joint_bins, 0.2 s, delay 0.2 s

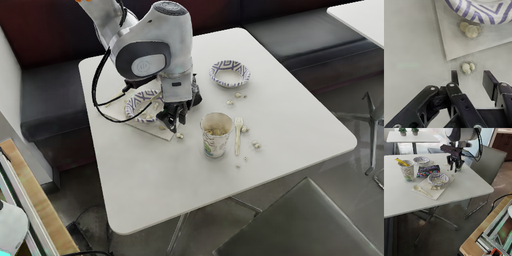R joints 17 21 -17 -137 16 157 65, 498 -21 58, 0 1 -100, 98 19 0, 38. Camera 185 -433 637, 44 49 -75, 75 -66 0

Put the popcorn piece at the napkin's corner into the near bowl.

128 128 128 128 128 128 128 109
